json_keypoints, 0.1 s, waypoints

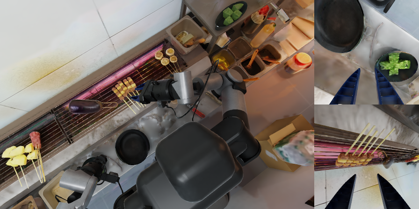R 401 -21 318, 52 53 -67, -52 82 24, 45. L 219 316 155, 11 -9 -99, -53 84 -14, 30. Camera 140 24 1123, 18 -13 -98, -57 -82 0
{"right": {"points": [339.1, -85.1, 399.0, 418.0, -47.9, 310.5, 384.1, 5.0, 326.2]}, "left": {"points": [206.0, 327.0, 273.4, 205.5, 336.7, 151.2, 232.0, 295.0, 158.0]}}

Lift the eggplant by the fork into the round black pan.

{"right": {"points": [371.5, -22.1, 402.4, 445.0, 16.0, 309.8, 401.9, 62.4, 316.6]}, "left": {"points": [197.9, 314.1, 239.5, 192.6, 329.9, 118.1, 214.6, 284.9, 121.6]}}
